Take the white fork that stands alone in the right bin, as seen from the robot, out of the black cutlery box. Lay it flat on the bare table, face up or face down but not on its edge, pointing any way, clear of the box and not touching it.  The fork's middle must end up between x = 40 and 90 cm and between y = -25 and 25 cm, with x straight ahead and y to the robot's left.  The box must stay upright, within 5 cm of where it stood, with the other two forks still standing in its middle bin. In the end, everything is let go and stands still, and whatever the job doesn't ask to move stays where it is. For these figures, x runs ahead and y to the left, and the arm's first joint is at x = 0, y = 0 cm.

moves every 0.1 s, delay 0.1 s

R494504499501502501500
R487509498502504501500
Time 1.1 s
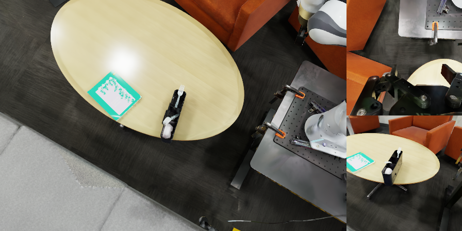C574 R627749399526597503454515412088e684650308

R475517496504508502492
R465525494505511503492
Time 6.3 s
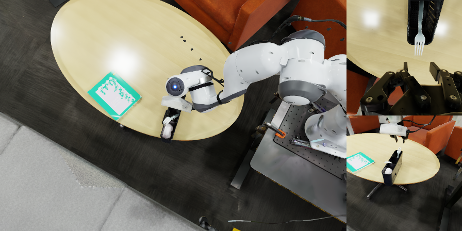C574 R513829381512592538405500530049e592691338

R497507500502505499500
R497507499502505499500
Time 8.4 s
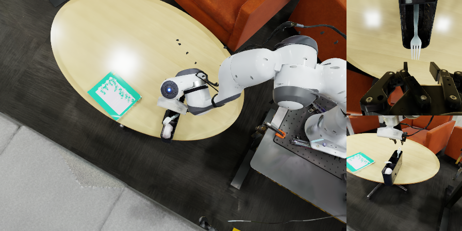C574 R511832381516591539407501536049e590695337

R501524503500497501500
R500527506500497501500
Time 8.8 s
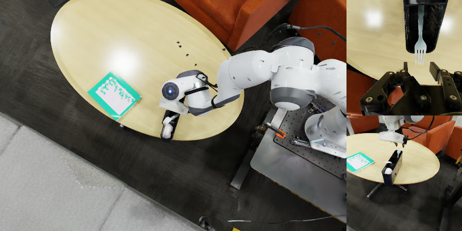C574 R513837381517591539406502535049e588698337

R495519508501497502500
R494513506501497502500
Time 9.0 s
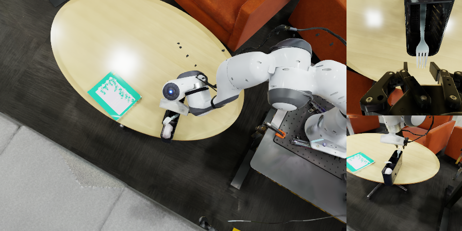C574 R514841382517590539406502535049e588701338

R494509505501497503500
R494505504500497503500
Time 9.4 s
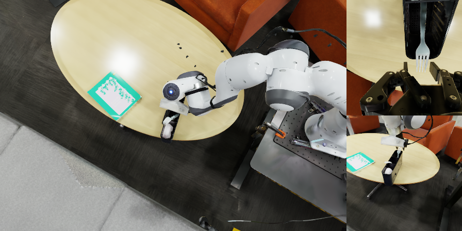C574 R514843383516590539406502535049e587703338

R495501501500497502493
R496501501500497502491
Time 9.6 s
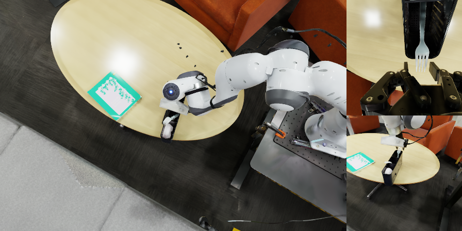C574 R513843383516591539406502535045e587703338

R497501502500497502500
R499501502501498501494
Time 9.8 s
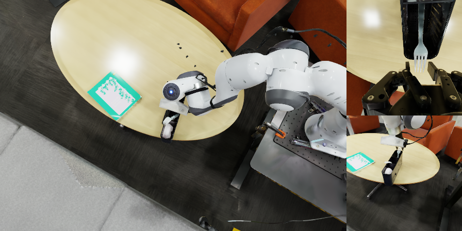C574 R513843383515591539406501534040e587703338

R500500501
R501500501500500500462
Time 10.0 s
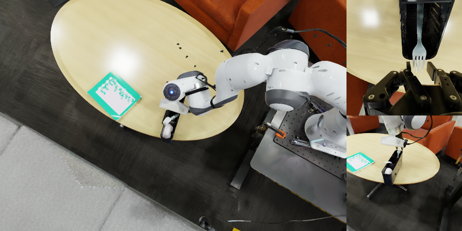C574 R512843383514591540405500533037e587703338

R501499500500500500465
R501498500500501500467
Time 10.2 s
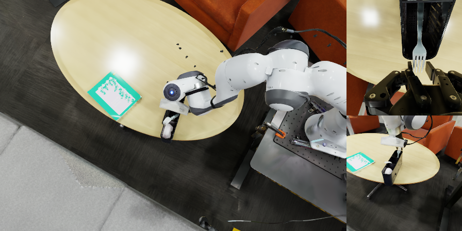C574 R512844384514590540405500532024e587703338

R501497500500501500476
R502496500500501500480
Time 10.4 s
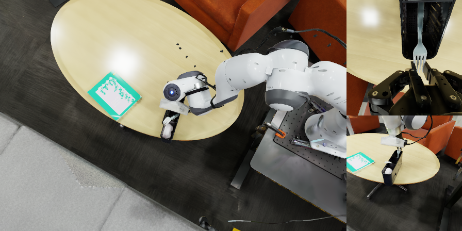C574 R512844384514590540405500532021e587703338

R502494501500500500480
R503490502500500500480
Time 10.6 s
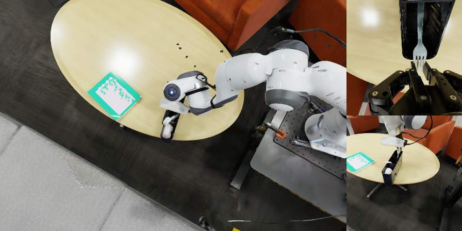C574 R512844384514590541405500532021e587703338

R505486504
R509473508
R512461511
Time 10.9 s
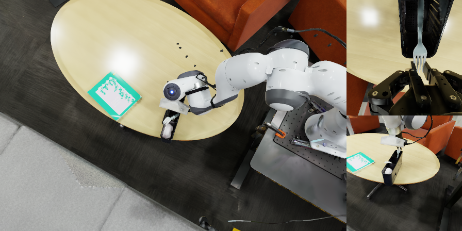C574 R512842385513590541405499533021e587702338

R517447514
R520437515
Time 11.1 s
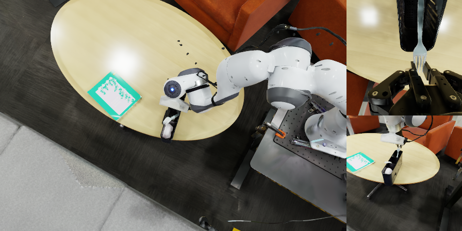C574 R512839387513590541406498533021e588700339

R523432516
R525430516498499497490
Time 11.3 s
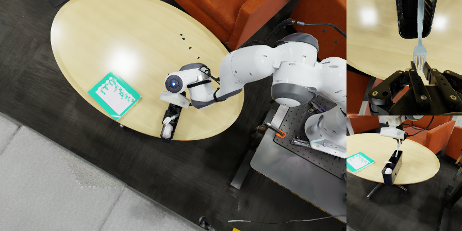C574 R513831390512590541406497534021e591694340

R524442511498499497490
R522454506498499496490
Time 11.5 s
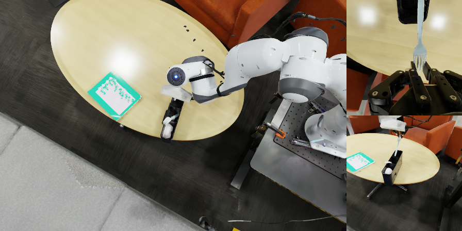C574 R514822394511590542406496534021e594688340

R519472499497499496490
R516485495497499496490
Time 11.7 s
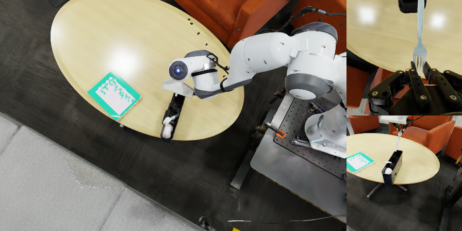C574 R516816396511590542406496534021e597684340

R513492493497499496490
R511495493497499496490
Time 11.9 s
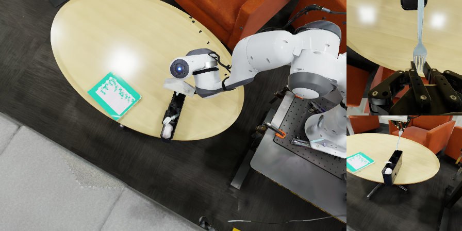C574 R517814396511590542406496533021e598682340

R509494494498499496490
R508493494498499497490
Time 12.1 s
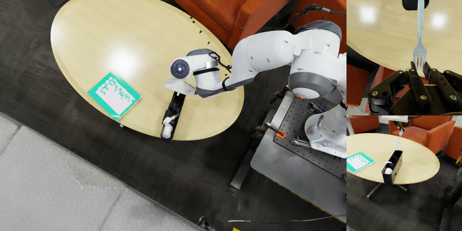C574 R517815396512590542406497533021e598682340

R507493494498500497490
R505494494
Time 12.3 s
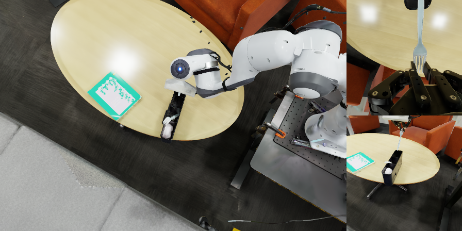C574 R518814396513590542405498532021e598682340

R503496495
R501499497
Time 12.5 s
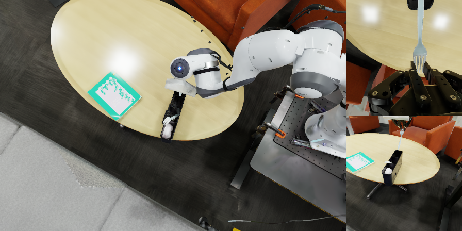C574 R519813395514590541405500533021e599681340

hold
R500502500
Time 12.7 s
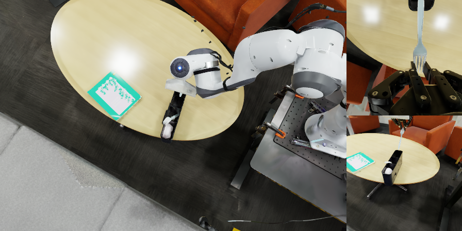C574 R519812394514591540406500533021e599680340

R499502501
R499501501
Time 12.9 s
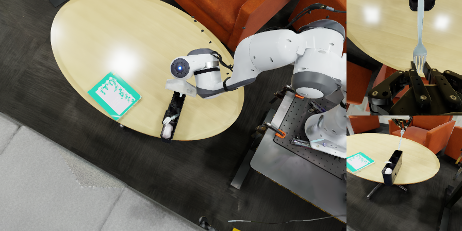C574 R520813394514591540406501533021e599680340

R498501501
R498501501
R498501501
R498501501
R498501501
R498501501
R498501501
R498501501
R498501501
R498501501
R498501501
R501501500497500502490
R504501499495500502490
R512504496487500505490
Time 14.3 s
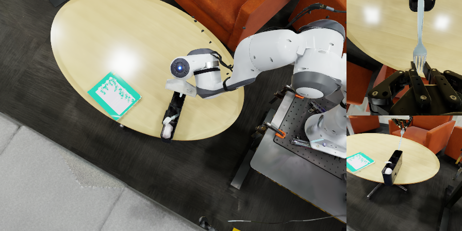C574 R520813394515591539406501533021e599680340

R520505493480499508490
R528510491475498510490
